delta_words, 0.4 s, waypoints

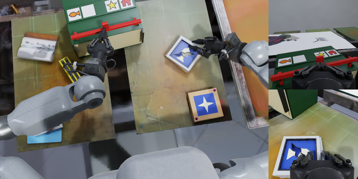R 247 1117 473, -57 71 41, 59 0 81, 28. L -108 945 459, 8 36 93, 100 0 -8, 3. Camera 1153, 0 97 24, 100 0 0

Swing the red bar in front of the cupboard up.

R right 0 tipaway 0 close 1 L left 3 up 2 away 11 tipnear 1 close 1
